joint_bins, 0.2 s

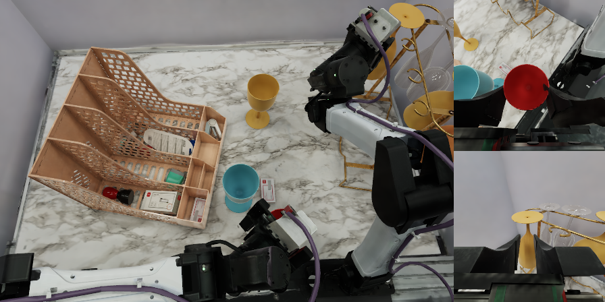R joints 11 110 69 75 62 -29, 490 -376 311, 54 -81 25, -82 -56 -5, 29. L joints -87 91 59 -3 -28 -18, 104 -125 158, 53 -69 -49, -80 -60 -1, 82. Camera 17 -9 797, 40 -1 -92, -5 -100 -1

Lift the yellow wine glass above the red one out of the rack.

124 134 137 127 130 125 86 128 129 125 133 128 128 120
